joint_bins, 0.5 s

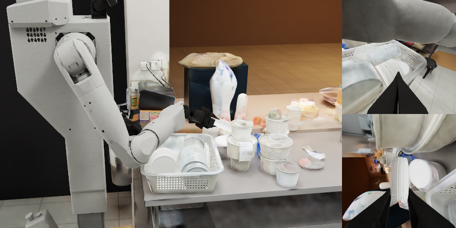R joints -27 -16 57 93 -115 39 -32, 640 108 199, 88 24 -41, -39 -15 -91, 34. L joints -24 47 -43 -131 20 5 -9, 269 -4 190, 65 -72 -26, -72 -68 8, 0. Camera 152 -1744 936, 13 93 -34, 99 -14 0

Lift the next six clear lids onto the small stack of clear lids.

137 149 112 101 135 119 147 83 128 128 128 128 128 128 128 0
